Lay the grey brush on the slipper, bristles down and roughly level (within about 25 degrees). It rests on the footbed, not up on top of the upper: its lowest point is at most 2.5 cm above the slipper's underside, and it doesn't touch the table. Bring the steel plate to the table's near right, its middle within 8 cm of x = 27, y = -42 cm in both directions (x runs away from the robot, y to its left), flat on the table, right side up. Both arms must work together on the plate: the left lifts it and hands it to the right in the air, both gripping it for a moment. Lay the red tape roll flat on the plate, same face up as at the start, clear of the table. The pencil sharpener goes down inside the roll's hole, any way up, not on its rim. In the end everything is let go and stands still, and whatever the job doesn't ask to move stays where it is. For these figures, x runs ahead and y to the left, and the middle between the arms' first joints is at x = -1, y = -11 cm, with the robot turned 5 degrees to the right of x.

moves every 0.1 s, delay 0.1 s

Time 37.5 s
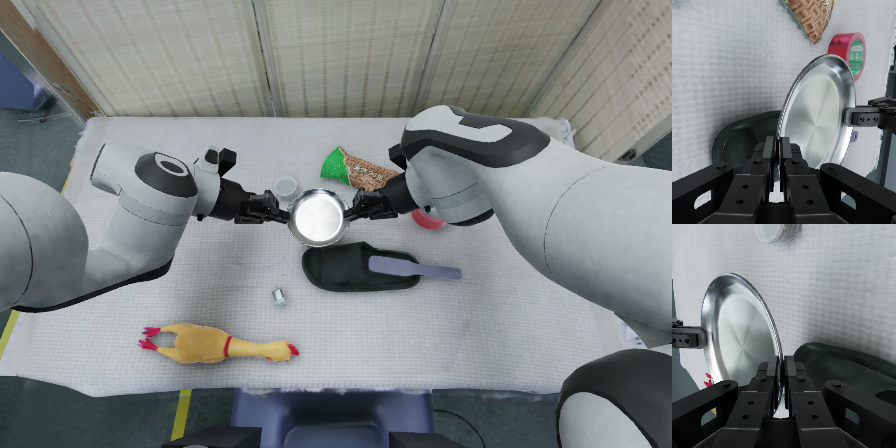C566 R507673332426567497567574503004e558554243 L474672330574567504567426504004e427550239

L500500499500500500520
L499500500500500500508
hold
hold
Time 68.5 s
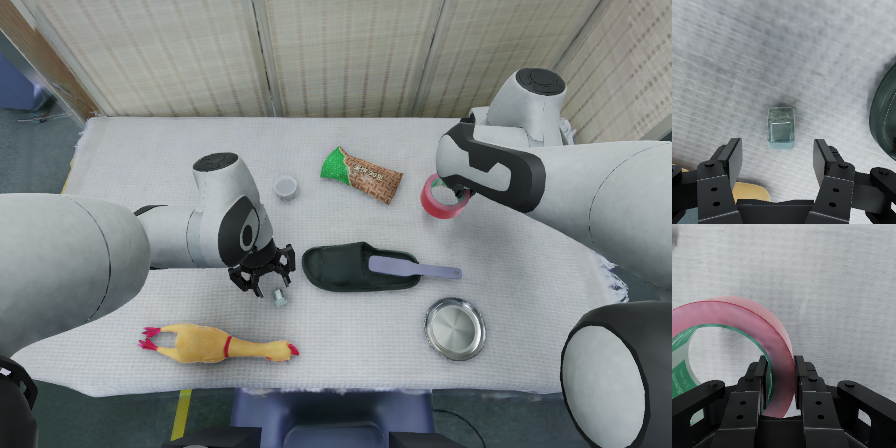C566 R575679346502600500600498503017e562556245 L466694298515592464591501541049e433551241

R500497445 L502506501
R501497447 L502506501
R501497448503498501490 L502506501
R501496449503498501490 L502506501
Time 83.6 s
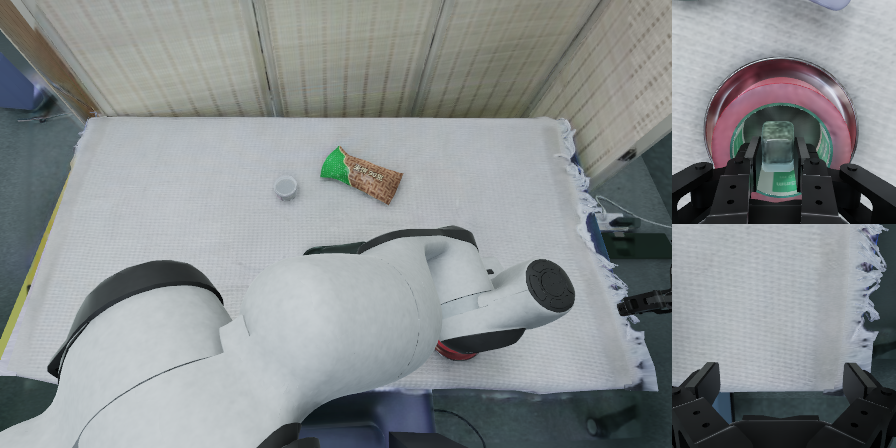C566 R635656279500600501600500504085e563543197 L566695278499600500597501523022e473568248

L502507500
L502504500
L502502500500499499514
L503501501500499499508
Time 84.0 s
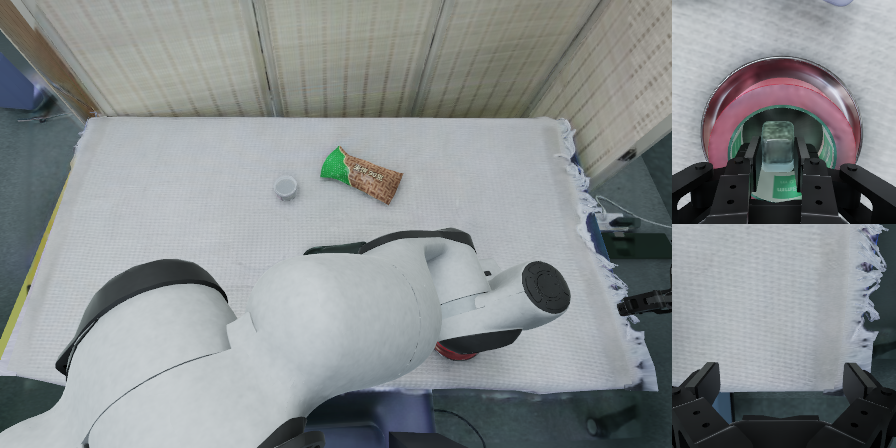C566 R635656279500600501600500504085e563543197 L566697278499600499597501523022e473569248

L503500501500500499508
L503500501
L502501500
hold
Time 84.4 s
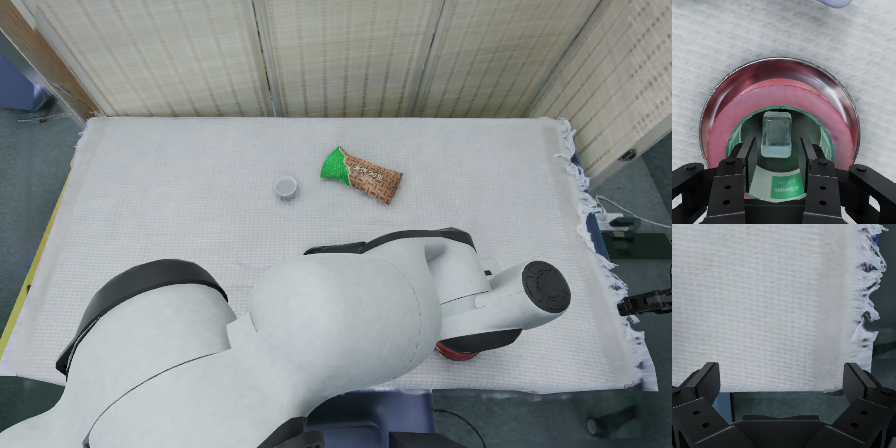C566 R635656279500600501600500504085e563543197 L566697279499600500597501523030e473569248

hold
hold
hold
hold
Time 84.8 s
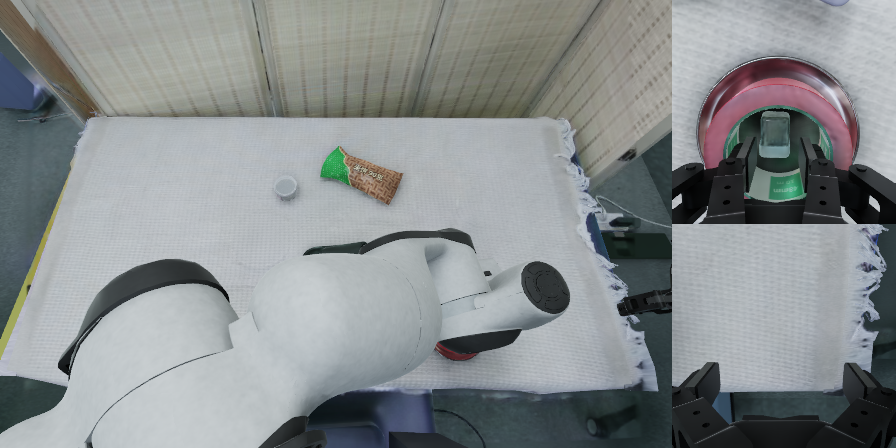C566 R635656279500600501600500504085e563543197 L567697279500600500597500523030e473569248

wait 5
L500491500
L500483500
L499474500
L497466498
L492460497
L488456497
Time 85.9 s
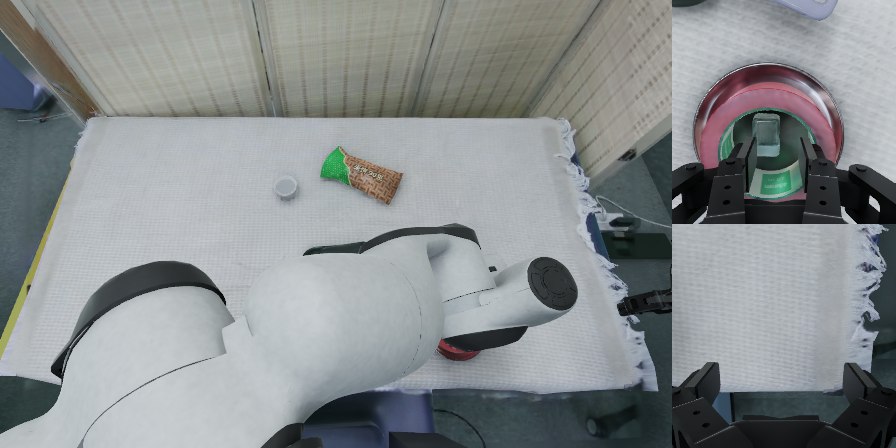C566 R635656279500600501600500504085e563543197 L568691280501600501597499524030e472567246

L483455499498501501523
L479456501498501501523
L474457503498501501539
L471457502498501502527
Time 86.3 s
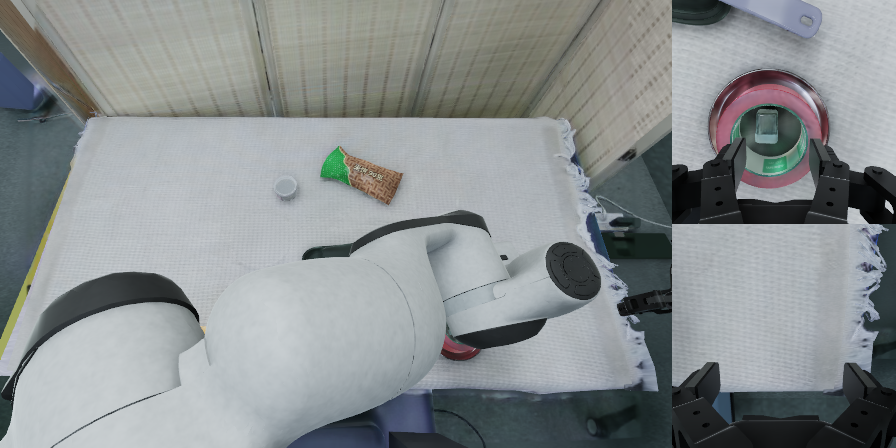C566 R635656279500600501600500504085e563543197 L567679283502600502597498524055e468561242

L470460501497501502530
L471462499497501502518
L476473495497501502513
L481485492
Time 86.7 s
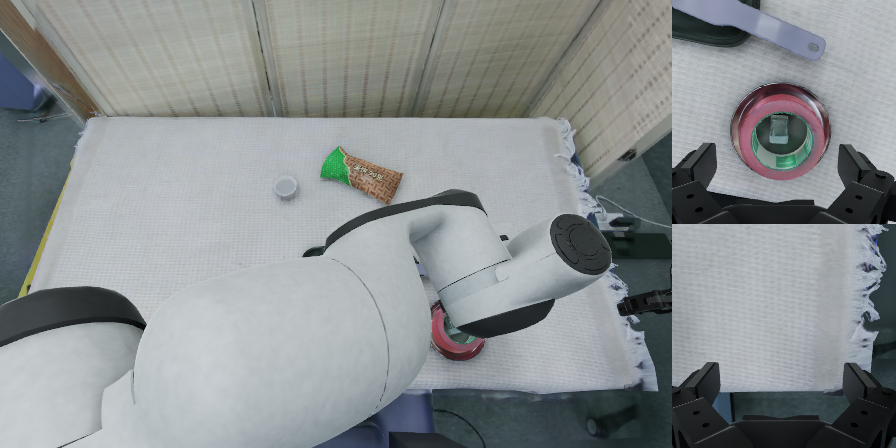C566 R635656279500600501600500504085e563543197 L562668286501600502597498524085e464557239

L484494489497501501500
L487499488497501501500
L487500489497501501500
L488498491497501501500
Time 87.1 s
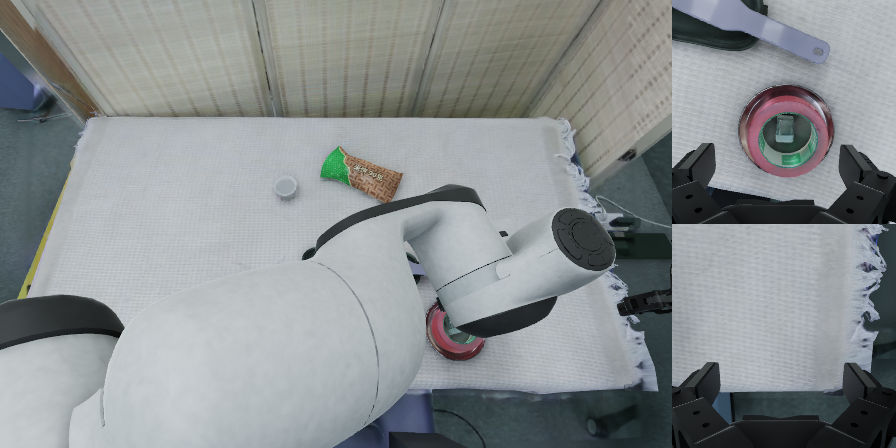C566 R635656279500600501600500504085e563543197 L561668285500600501597499524084e462556237

L490497493
L492496496
L495496498
L498497498
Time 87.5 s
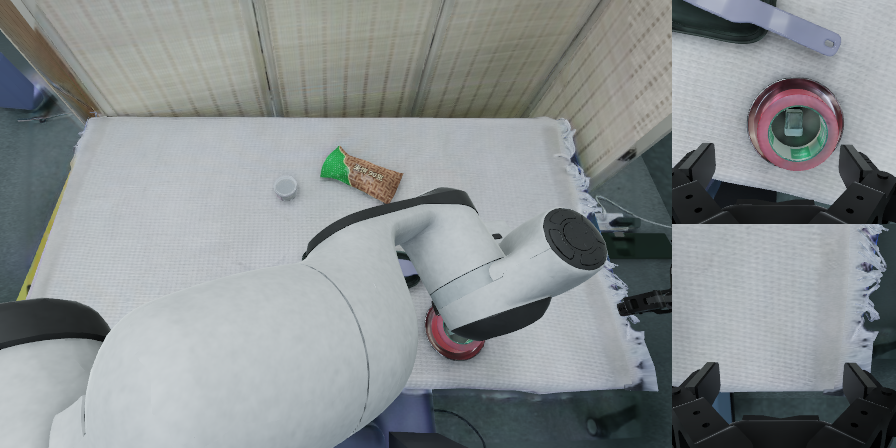C566 R635656279500600501600500504085e563543197 L559667283500600500597500523084e461555237

hold
hold
L502502501
L501502501
